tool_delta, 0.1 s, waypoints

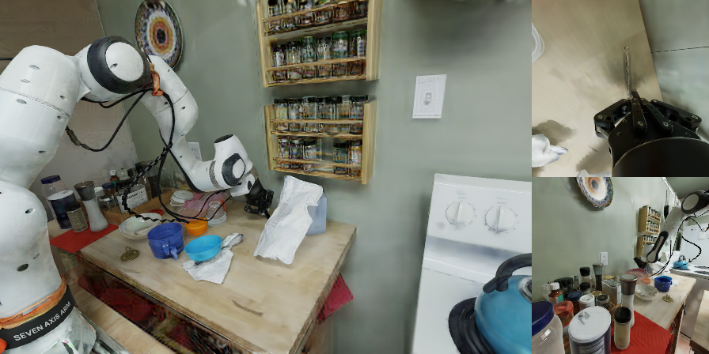R -40 493 907, 32 93 18, 81 -36 45, 0. Camera 512, -3 35 94, 100 9 0

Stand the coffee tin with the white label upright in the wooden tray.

R498484496507499504499
